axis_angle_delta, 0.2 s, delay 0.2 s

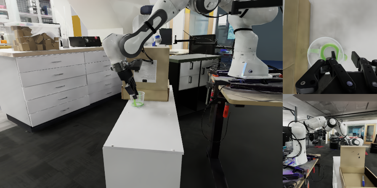R 587 215 76, -37 -19 -91, -10 98 -16, 43. Camera 366 1119 388, 19 -93 -31, -98 -20 0

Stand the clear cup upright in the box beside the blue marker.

position: 0.0 -0.1 -1.7; rotation: 0.88 -0.46 0.10 0.6; gripper: 3.9
